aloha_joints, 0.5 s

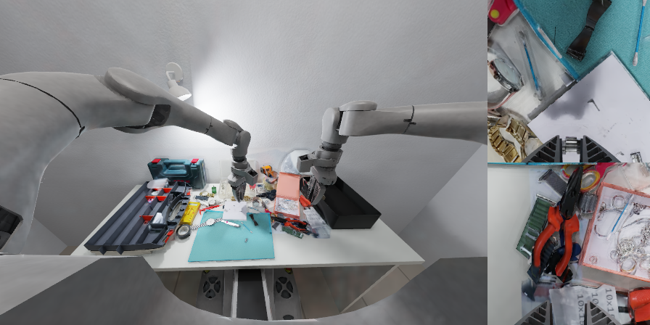R joints 18 -68 -106 -124 11 -57 78, 189 -269 155, 0 0 -100, 100 -4 0, 26. L joints -20 15 128 -79 -29 11 -60, 282 45 62, 0 1 -100, -76 65 0, 15. Base. Camera -238 24 585, 86 0 -50, 0 -100 0
[-0.343, 0.258, 2.229, -1.379, -0.498, 0.200, -1.048, 0.12, 0.315, -1.194, -1.853, -2.171, 0.190, -0.991, 1.368, 0.22, 0.000, 0.000, 0.000]

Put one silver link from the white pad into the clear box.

[-0.346, 0.262, 2.209, -1.358, -0.538, 0.263, -1.054, 0.09, 0.315, -1.194, -1.853, -2.171, 0.190, -0.991, 1.368, 0.22, 0.000, 0.000, 0.000]
